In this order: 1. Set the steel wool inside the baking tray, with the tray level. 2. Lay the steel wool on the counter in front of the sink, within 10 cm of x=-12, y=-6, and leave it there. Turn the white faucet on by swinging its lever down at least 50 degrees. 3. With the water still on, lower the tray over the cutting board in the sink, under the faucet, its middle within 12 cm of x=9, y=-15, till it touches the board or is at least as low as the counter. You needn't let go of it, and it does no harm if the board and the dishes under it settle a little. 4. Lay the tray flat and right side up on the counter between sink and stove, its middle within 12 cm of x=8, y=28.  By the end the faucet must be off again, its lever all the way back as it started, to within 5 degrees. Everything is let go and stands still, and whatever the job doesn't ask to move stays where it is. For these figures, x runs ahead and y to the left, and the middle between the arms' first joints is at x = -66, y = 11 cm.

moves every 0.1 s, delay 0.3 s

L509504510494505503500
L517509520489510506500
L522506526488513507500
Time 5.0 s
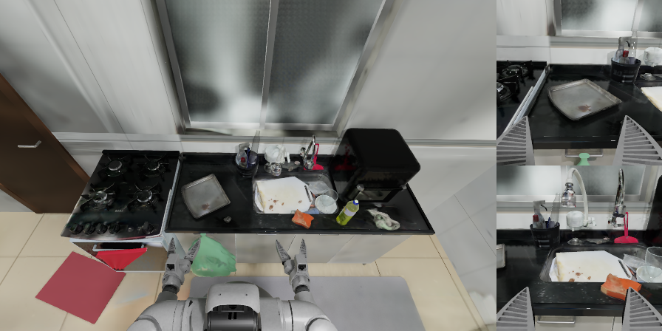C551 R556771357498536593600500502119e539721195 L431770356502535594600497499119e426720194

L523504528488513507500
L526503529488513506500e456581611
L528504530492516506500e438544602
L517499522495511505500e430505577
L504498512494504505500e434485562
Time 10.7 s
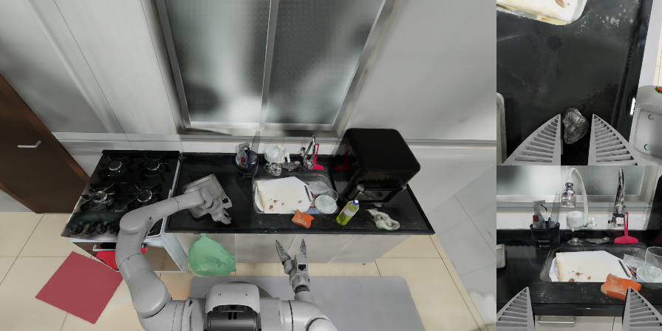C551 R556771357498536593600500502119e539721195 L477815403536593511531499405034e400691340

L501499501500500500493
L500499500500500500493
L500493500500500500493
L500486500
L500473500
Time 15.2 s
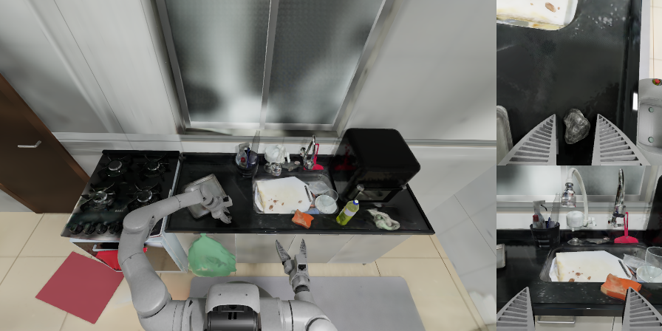C551 R556771357498536593600500502119e539721195 L477815406537593507519500402046e402692342

L500502499500500500485
L500501499500500500485
L500501500500500500493
L500500500500500500493
L500500500500500500493
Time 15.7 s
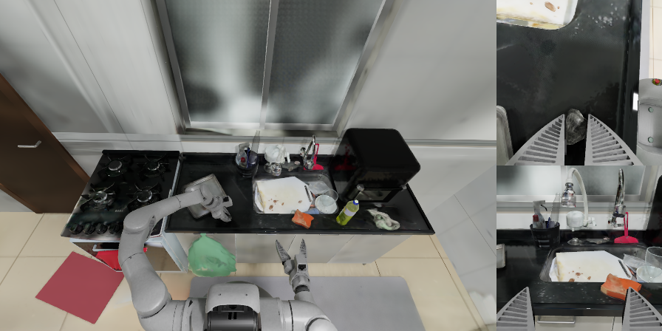C551 R556771357498536593600500502119e539721195 L478815406537593507519500402026e403692342

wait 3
L500496500
L500493500
L500494501
L499496501
L499497501
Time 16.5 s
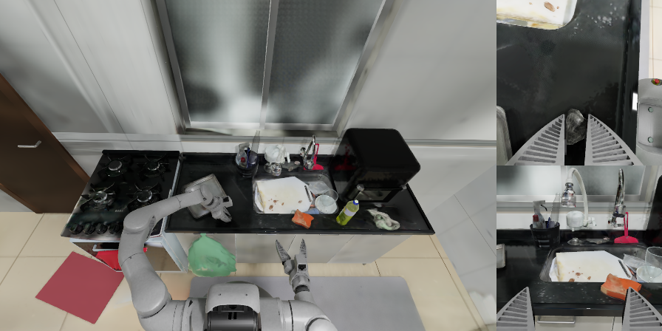C551 R556771357498536593600500502119e539721195 L478815405537593507519500402026e403692342

L499497501
L499498501
L499498501
hold
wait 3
L500483500
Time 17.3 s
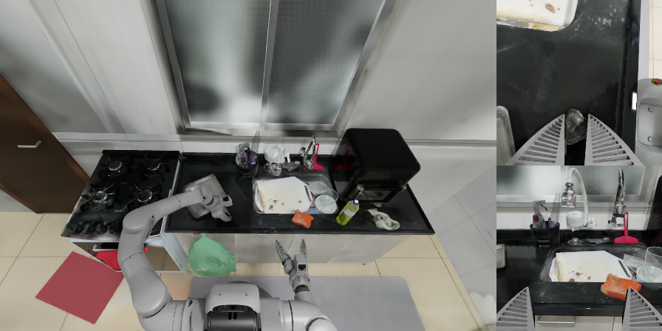C551 R556771357498536593600500502119e539721195 L477814406537593507519500402026e402691341

L499467501
L492471512500493499490
L486483518500487498490
L482494520499483497490
L479499522499481497490
L487504509498488498490
L488504508498489498490
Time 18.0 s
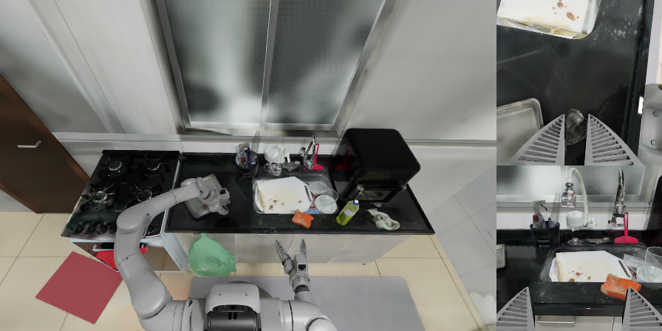C551 R556771357498536593600500502119e539721195 L472803413536592514530503404026e399686340

L485502517499485496490e495512497
L489503510498489497490e496511497
L488509505497488498490
L484505515498484497490
L490505508498490497490
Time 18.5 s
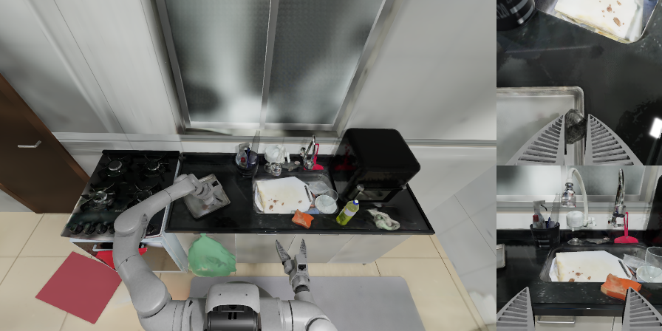C551 R556771357498536593600500502119e539721195 L463801424534591524551504414026e397689338

L492508506498491497490
L490509513499487496490
L488520514498491497490
L491529509497497498490
L496520508
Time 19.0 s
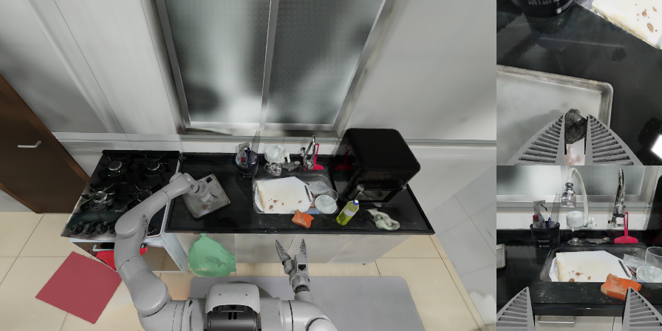C551 R556771357498536593600500502119e539721195 L455801432531590530566503425026e396691338

L498514505
L500514501
L500513500
L500511500
L500507500501501501514
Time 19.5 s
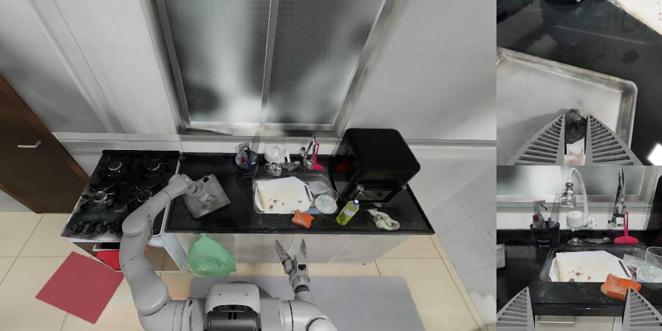C551 R556771357498536593600500502119e539721195 L451809437531590531572499431026e400695340

L499505500501501501507
L499503501
L499503501
L499503501
L499503501
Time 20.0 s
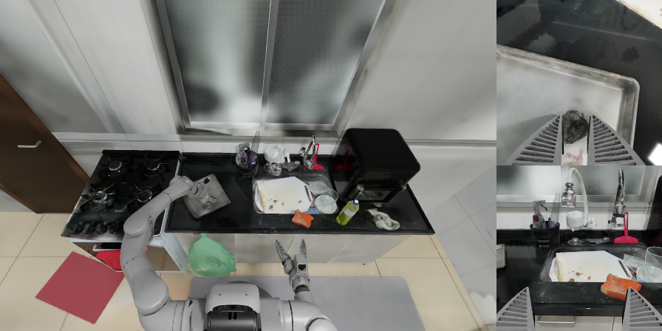C551 R556771357498536593600500502119e539721195 L451812436531590531572499431034e401697340

L499502500500500500532
L499502500500500500532
L500501500500500500517
hold
hold
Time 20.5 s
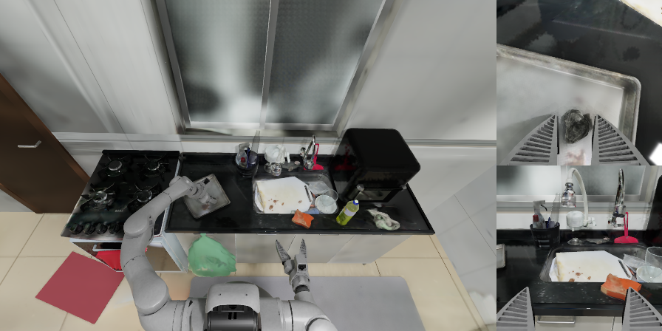C551 R556771357498536593600500502119e539721195 L451813437531590531572500430054e401697340

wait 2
L497492497
L494484495
L492479494
L494477494e486494491
L498485495e491498494
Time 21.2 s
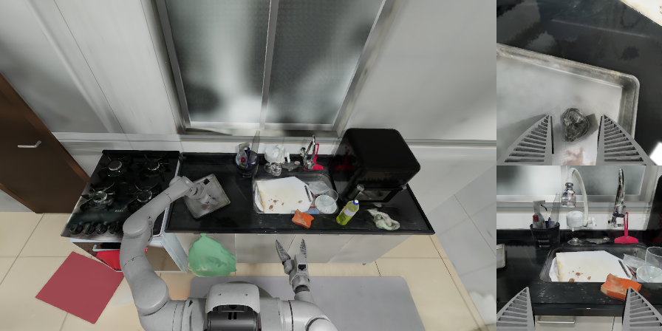C551 R556771357498536593600500502119e539721195 L451813436531590531571500430063e400697340

L497499495
L498503496
L499501497
L499501498
L499500499
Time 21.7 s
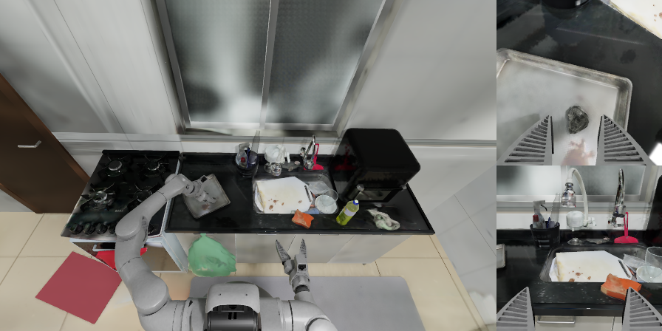C551 R556771357498536593600500502119e539721195 L449805435531590532572500430063e395694337

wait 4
L502509502
L505516505
L507518505
L506511503
L505509503
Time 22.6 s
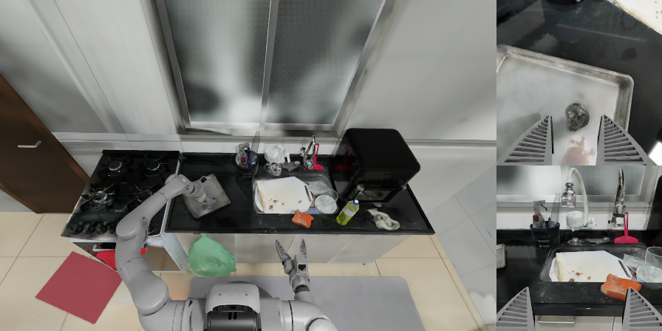C551 R556771357498536593600500502119e539721195 L448807434530590531572500431063e396695337

L505509504
L505508504
L504506503500500500493
L504505503500500500493
L503503502501500500485
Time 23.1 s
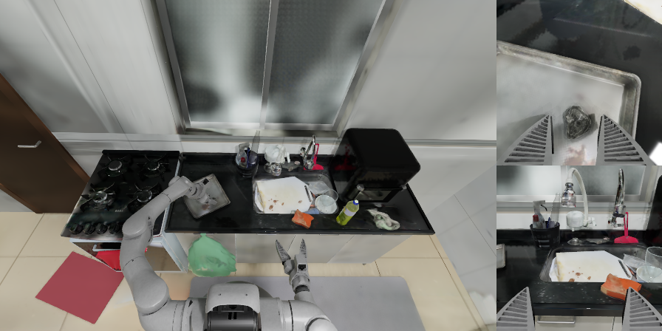C551 R556771357498536593600500502119e539721195 L450813436530590531572500431063e399698339

L502501501501501500485
L502500501500501499485
L501499502500500499485
L501499502501500500485
L502499501501500500485
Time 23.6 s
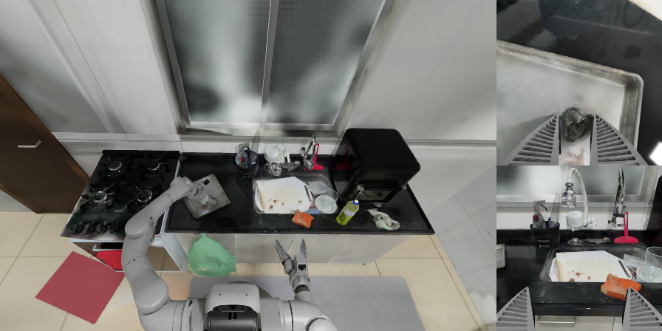C551 R556771357498536593600500502119e539721195 L451815436530590531572500430040e401699340

L502500500500500500485
L501500500500500499493
L501500500500500499493
L501495500500500500493
L501491500
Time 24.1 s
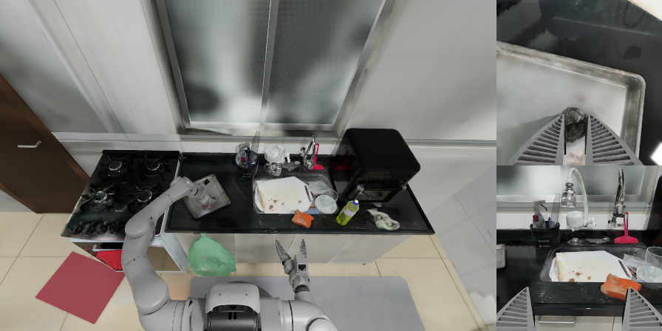C551 R556771357498536593600500502119e539721195 L451815437530590531572500430027e401699340

L500492500
L501496500
L501498500
L501498500
L501498500
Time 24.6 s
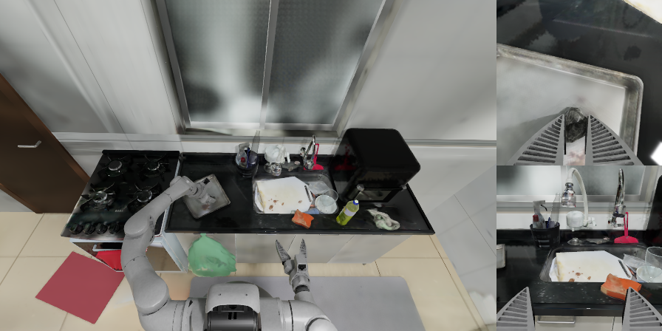C551 R556771357498536593600500502119e539721195 L450813437530590531571501430027e401698340

L501498500
L501498500
L502499499
L502499499
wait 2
L504483498
L506466497
L518472493
L528488487
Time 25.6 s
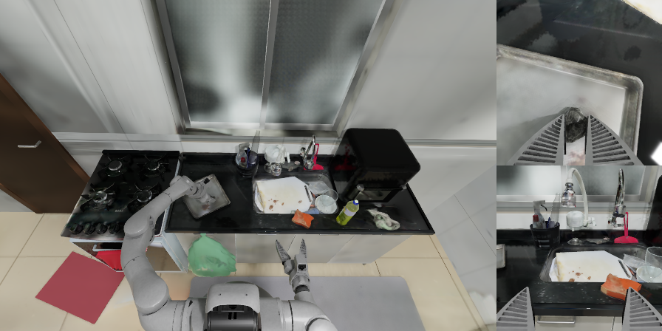C551 R556771357498536593600500502119e539721195 L451812437530590531572501430027e400698340

L533498480
L522503484
L523504484
L530503483
L536504478
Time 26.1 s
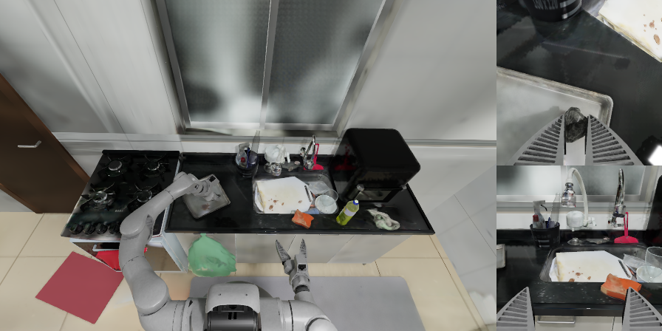C551 R556771357498536593600500502119e539721195 L461802433530590533572501431027e398695339

L524505483
L524505483
L531503482
L537504478
L525505483e508499504
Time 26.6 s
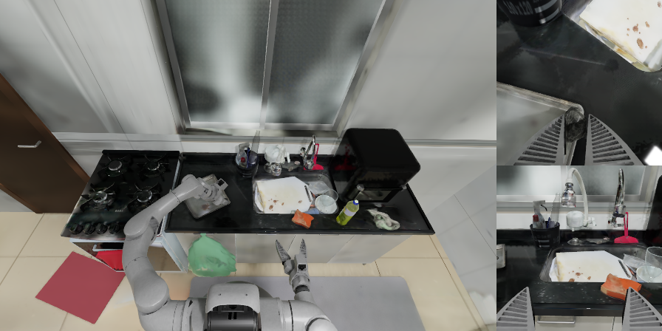C551 R556771357498536593600500502119e539721195 L473801427530590533572501431027e400699340

L525505484e508496505
L530495491
L538495485
L526501486
L525504484
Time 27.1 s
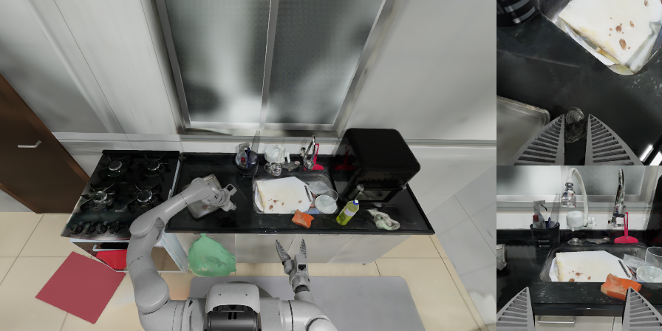C551 R556771357498536593600500502119e539721195 L485802420529590532572501431027e404701341

L531502482e514498506
L537502478e517497507
L525495492
L525502491
L531509486
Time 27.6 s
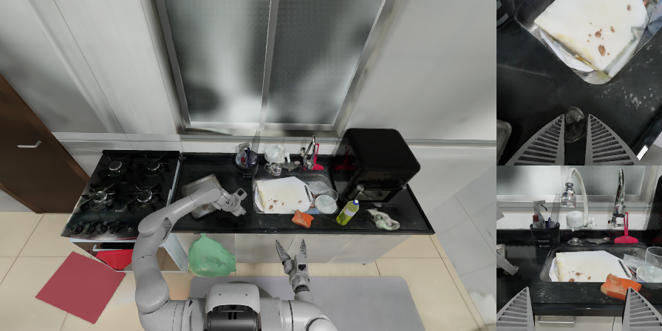C551 R556771357498536593600500502119e539721195 L500803412529591531572501430027e410703344

L532512483
L528518484
L526524485e518510502
L519520489e513506502
L510511497
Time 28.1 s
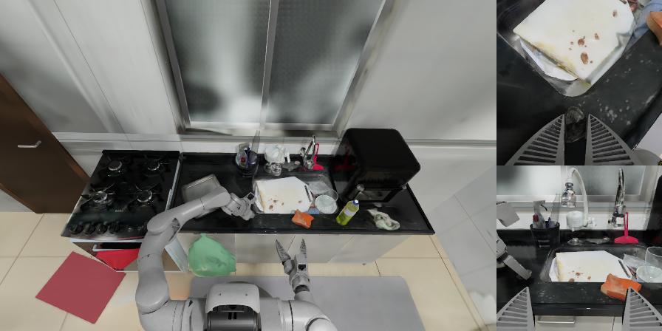C551 R556771357498536593600500502119e539721195 L512805408530590532572501430027e417705346

L504511500
L501512501
L499509504
L498505507502499500514
L498503507502500500505
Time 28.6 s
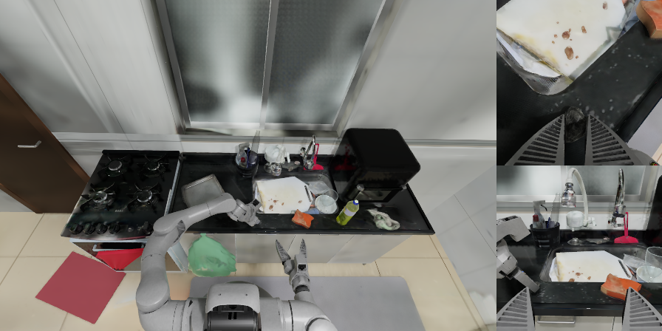C551 R556771357498536593600500502119e539721195 L519812402531590530571499430027e422708346

L497502508502500501534
L497502508503499501530
L494493504503500501517
L492483499
L490478496
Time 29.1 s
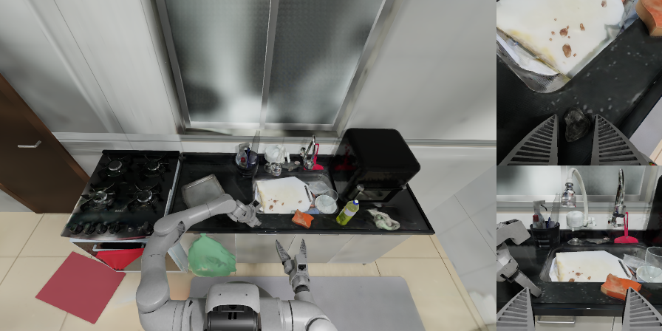C551 R556771357498536593600500502119e539721195 L519814402531590529572498430054e422709346

L493478490
L496488493
L499496496
L500500495
L501500495
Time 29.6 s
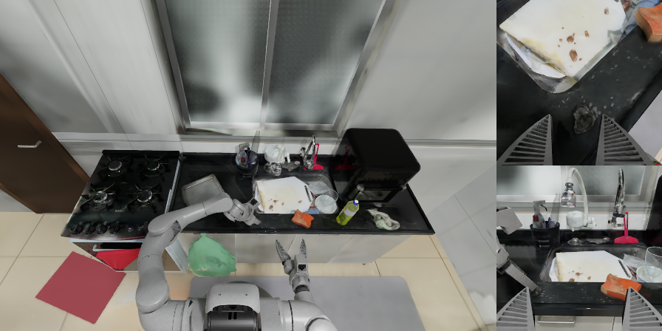C551 R556771357498536593600500502119e539721195 L515806402530590532572501430063e417707345

L501500495
L502500495
L501500497
hold
hold
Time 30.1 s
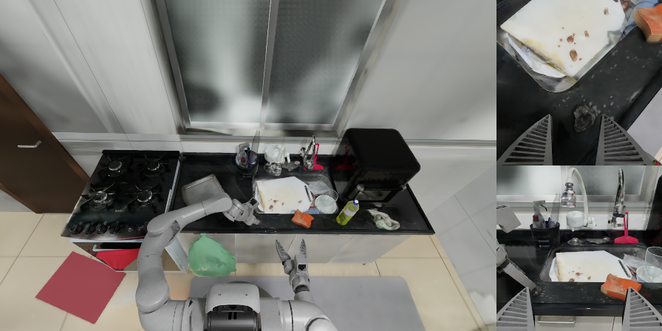C551 R556771357498536593600500502119e539721195 L515805402530590532572501430063e417707345

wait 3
R491503505499497495494 L491488498
R483506511498494490494 L481477496
R481505513499493490500 L477476498
R481504514499493490493 L473480498500498501500
R480506514498492489493 L469482498e476477493
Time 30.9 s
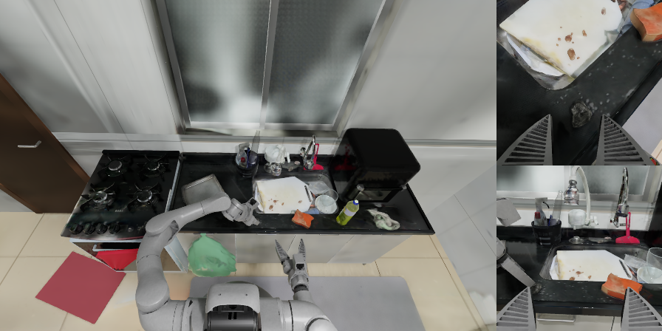C551 R554772358497538593600496505114e541723196 L514802400531590531571499430063e414705345

R481505513499493489500 L469484499500497501500e476475493
R481504513499493489494 L468485504500495500500
R481505514499493489494 L464490503500494500500
R482504515499493489500 L462494501499494501500
R482504514499493489493 L462495501499494501500e477485486
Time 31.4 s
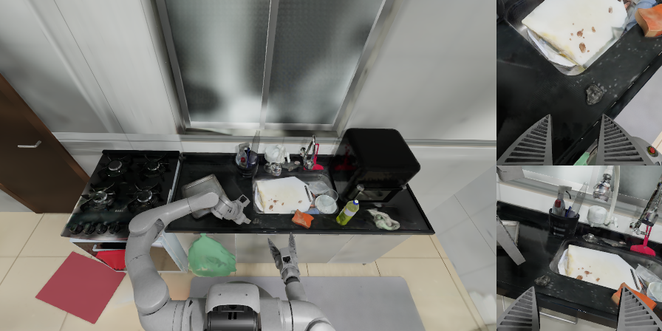C551 R545775363494541591596479516106e551732200 L502794397529591530573500431063e404697342

R482504514499492489493 L462495501499495501500e477483485
R481504515499492489500 L464492502500495500500
R482504515499493488493 L464494501500494500500
R483504516499493488493 L463496498499494500500
R484503516499493489500e513525543 L463495499499494501500
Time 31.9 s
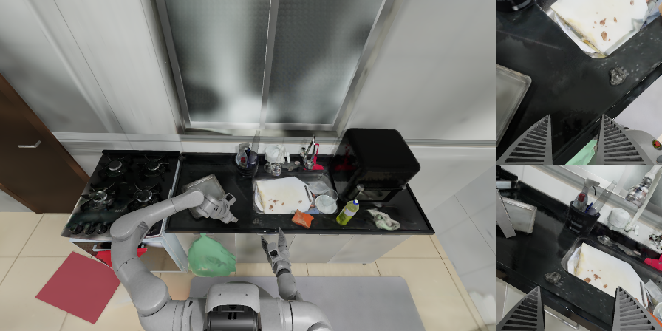C551 R534780369490546588587461530093e563747214 L482790396525592531579500438063e392691334

R485503517499493488493e509523544 L462495498498495501500e483486482
R484503517499493489493 L462495499499495501500e484486481
R485502518500494489500 L462493501499495501500
R486501518500494488494 L462495499499495501500
R487501519500494488494e490514535 L462496497499495501500
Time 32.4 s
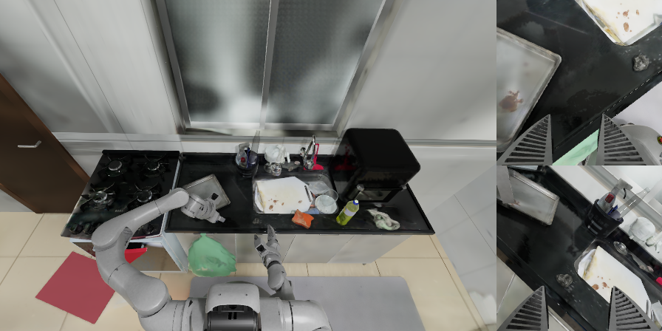C551 R523784375488552585572446543081e570759234 L464788395521593531584499446063e382687325

R483503517500494490500 L463496498499495501500
R481504515499493490493 L462496498499495501500
R483503516499493489493 L461495499499494501500
R483503517499494489500e479508521 L460495500499494501500
R483503517499494490493e471507511 L461495500499495501500
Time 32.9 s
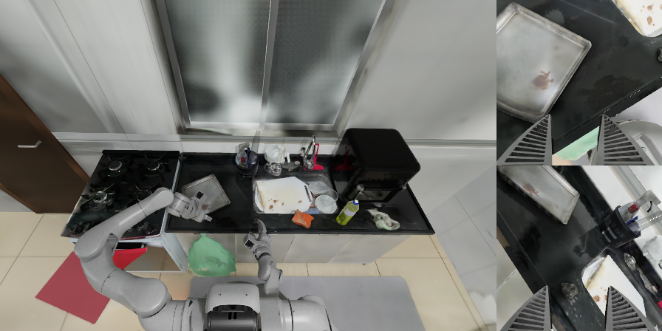C551 R514787381488556582554435553071e570766254 L446785393517594531588499453063e375683315

R478506513498493490493 L459496500499495501500
R479506513499493490500 L457496502500494502500
R478505515499493489493e471503507 L453496505501494504500
R479505516499493489493e465502503 L452496506501494504500
R476508512498492490500 L452496505501494504500
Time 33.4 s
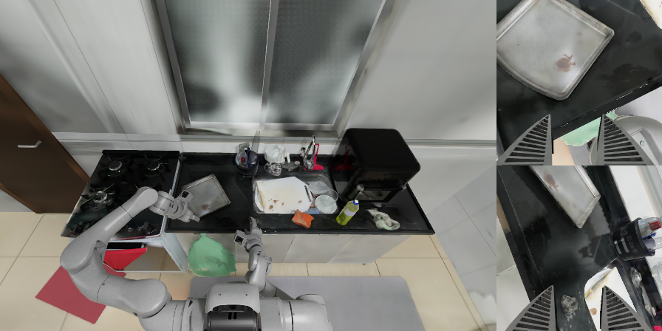C551 R505791388490561579534428560059e560770265 L430783390516595528592496460063e371680306

R474509514498493490492 L467498505501497503500
R471507519498493489492e465498514 L482500506501499503500
R469507521498493489500e460496512 L488501506501499503500
R467510518498493490492 L490501506502499503500
R469509520499493490492 L492501504
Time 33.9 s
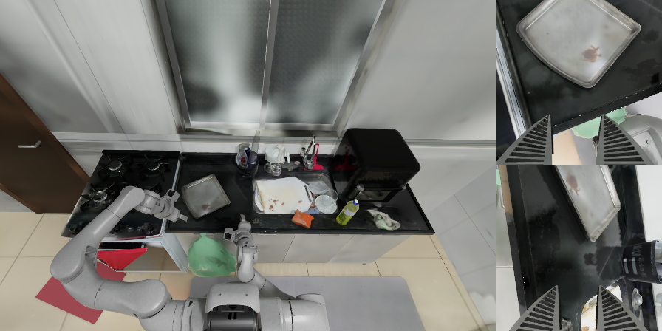C551 R495795394492564576514425565048e549770270 L415781389513595528594497467063e369679300

R470507521499493489500e466490515 L493501504
R470506521499493489493e463488513 L494501505
R466508518498492490493 L495501504
R471506518498493491500 L497501503
R481501514500496494500 L498501501
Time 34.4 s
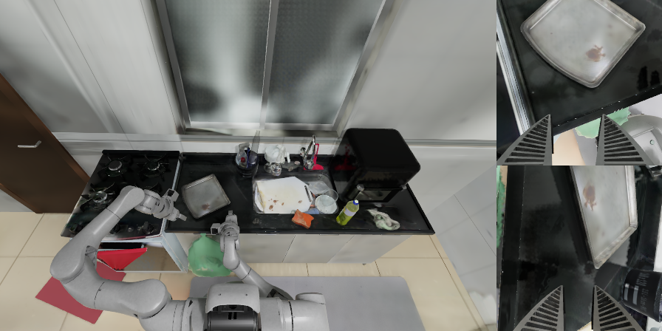C551 R479801404497568573488427567034e531767279 L413781390511595528594499467063e369679300

R484501511500497495492e482490508 Le500494500
R484503511500496494492e482490508 Le501493501
R484502509499496495500 L501489508
R488500509500497496500 L500498501
R490500508500498497500 L500503497
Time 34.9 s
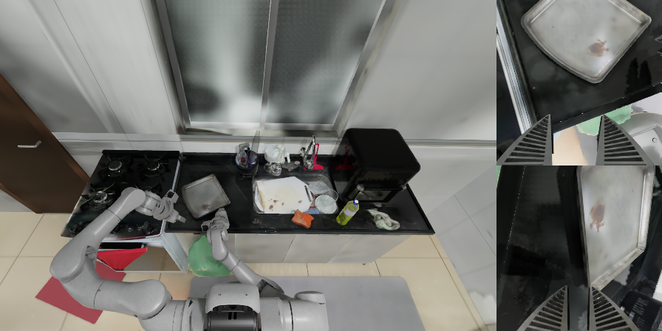C551 R468805411500570571473431567023e520762286 L412783389510596528595500467063e369678301

R491500506500498497500 L500503497
R492499505
R493499504500498498500
R494500504
R493500503500498498500
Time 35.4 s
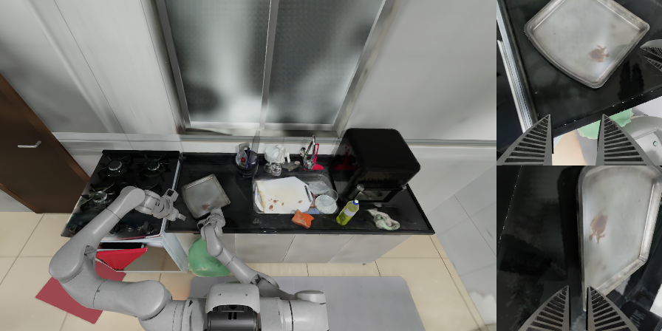C551 R464807414501571570466434567021e515758290 L412781390510595529595500467063e369677300

R493500503
R495499502
R497499501
R498499501
R498499501
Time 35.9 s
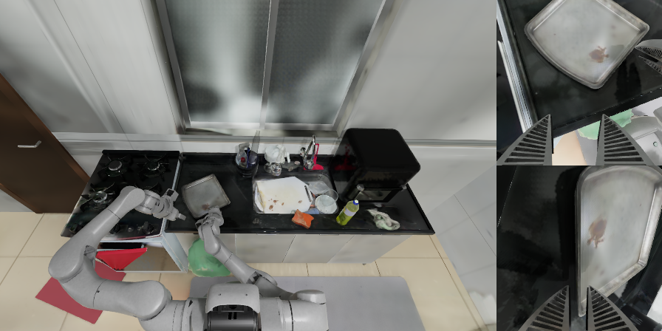C551 R462807416502571570463435566021e514756292 L412781391510595529595500467063e369677300

R498499500
R498500500
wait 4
R499504505
R499509509
R501512511
R501512511
R501508508500501500495
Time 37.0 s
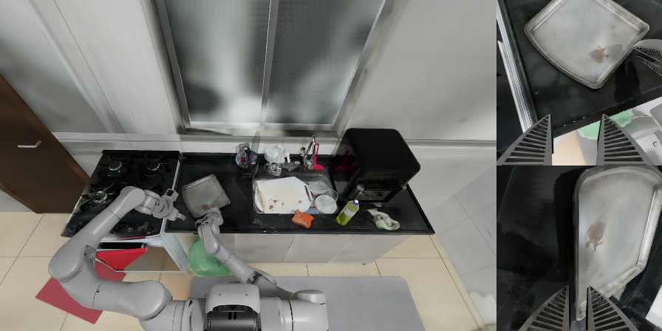C551 R460808417501571571462435566021e513756293 L412781390510595529595500467063e369677300

R501503506500501500495e504498511
R500502505500501500493e506499512
R505501508
R503503506
R500503504
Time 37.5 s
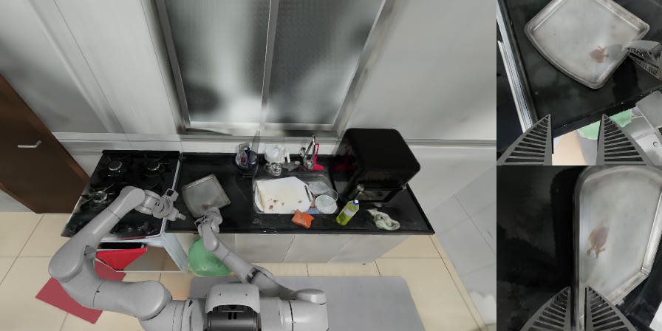C551 R459812420501571570462435566015e512754296 L412781391510595529595500467063e369677300

R501502503
R502502502e506501507
R502502501e507501508
R506501504
R504502503
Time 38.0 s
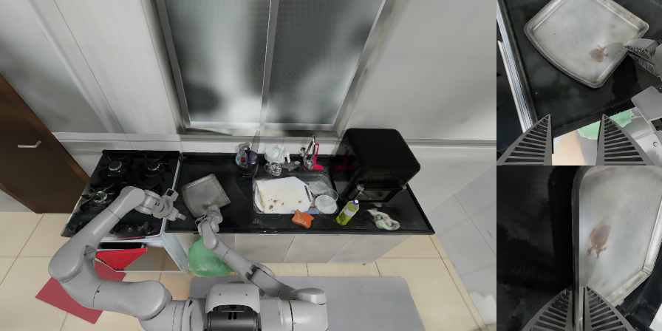C551 R458814422501571570462435566012e512753298 L412781391510595529595500467063e369677300

R502502501
hold
Re504501504
Re504501504
R505500502
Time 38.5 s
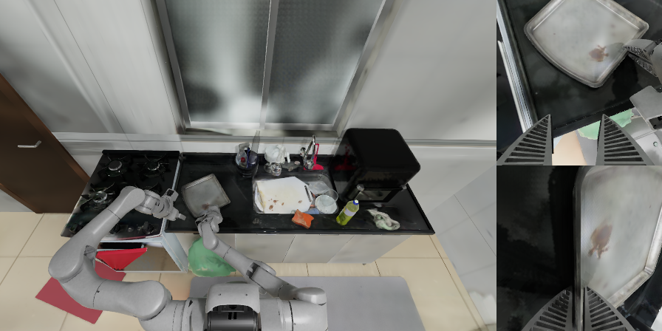C551 R459815423502571570462435566012e513753300 L412781391510595529595500467063e369677300

R503501500500500500488
R502501500500500500488
R501501500500500500493
R499501499500500500493
R499501499500500500493
